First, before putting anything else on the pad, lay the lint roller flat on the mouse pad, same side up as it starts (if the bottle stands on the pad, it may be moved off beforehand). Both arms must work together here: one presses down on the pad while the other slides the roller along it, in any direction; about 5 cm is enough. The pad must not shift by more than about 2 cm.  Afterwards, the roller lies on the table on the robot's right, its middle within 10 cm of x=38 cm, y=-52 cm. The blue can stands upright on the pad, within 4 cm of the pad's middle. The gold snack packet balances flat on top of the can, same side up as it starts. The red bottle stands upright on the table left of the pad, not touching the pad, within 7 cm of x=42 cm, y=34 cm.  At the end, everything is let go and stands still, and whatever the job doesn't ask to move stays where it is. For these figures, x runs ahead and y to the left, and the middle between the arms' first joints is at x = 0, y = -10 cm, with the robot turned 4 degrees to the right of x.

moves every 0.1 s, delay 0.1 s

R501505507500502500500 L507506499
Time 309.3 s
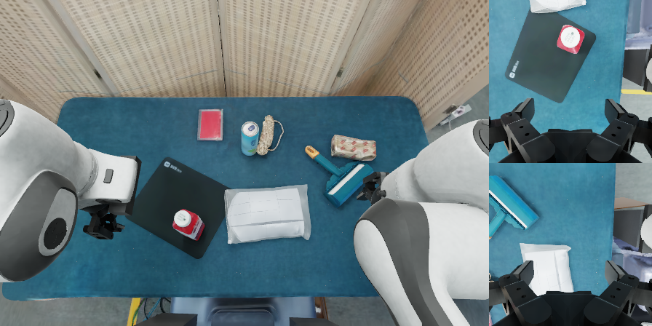C566 R563644277499600498496498400085e561558160 L438641285500600503497503400085e436558165

R502511514500505500500 L514513499
R504523528500510500494 L529527498
R506535539499515500494 L543540497498499500500
R508549553497520500488 L550548496497499499500
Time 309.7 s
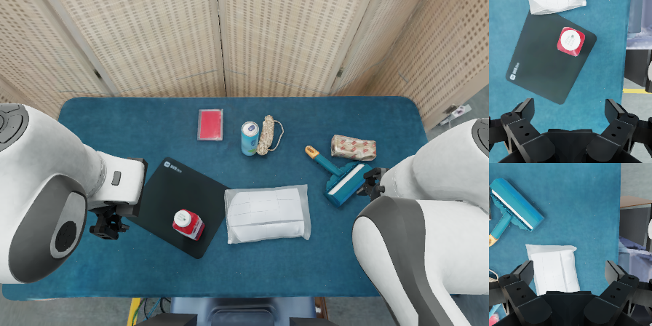C566 R564646282499600502491502400082e561557164 L441644285499600503496503400085e436558166

R509557563496523500494 L551550496497498499500
R509562570495525500488 L542542497497498499500
R508563574495525501493 L533534498498498498500
R508563576496525501488 L524525499498498498500
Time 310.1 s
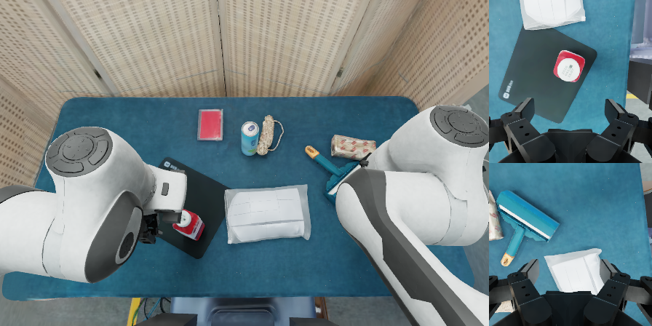C566 R566659297501600503470503405070e561551185 L454656284498600501495501400085e436555171

R508563577497526501494 L518519499499498498500
R508561575497525501489 L514514498499497498500
R509559572498525501495 L512511498499497498500
R508551564498521500491 L510509497499497498500
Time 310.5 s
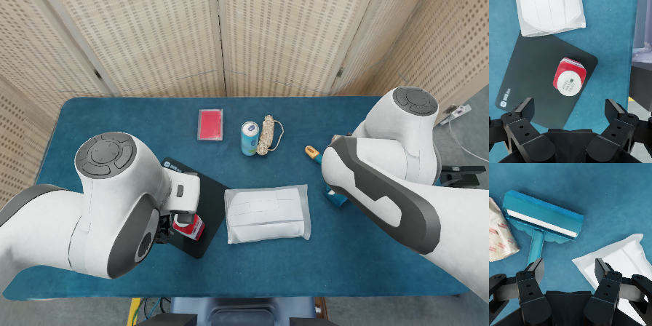C566 R568676318500600501447501415059e563553215 L458660285499600501495501400085e437554175

R508545555498518500500 L508508498
R507534543498514499495 L507507498
R507526534499511499500 L507507498
R506519525499508498500 L507507498
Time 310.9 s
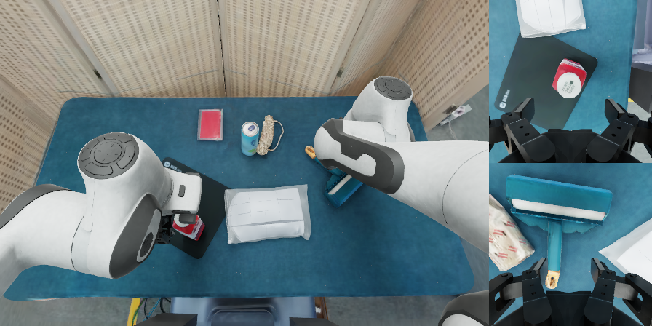C566 R569689333499600500433499426052e565560234 L459660285499600500495500400085e437554175

R505514519500507498500 L507507498
R504511513500505498500 L506507498
R503510510500504498500 L504505499
R502508507499503498500 L502502499
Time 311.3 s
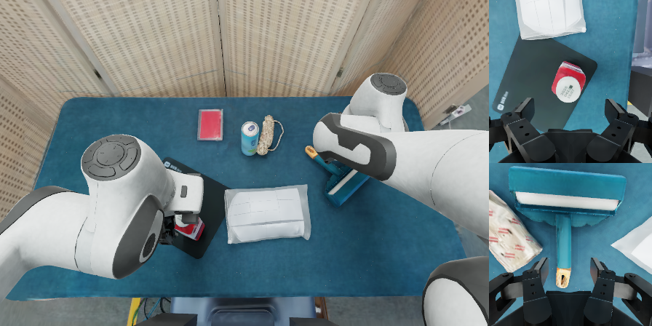C566 R570692338499600501429499430051e565563240 L460662284500600500497500400085e437554176

R502508505
R501507504
R501507503
R501507503
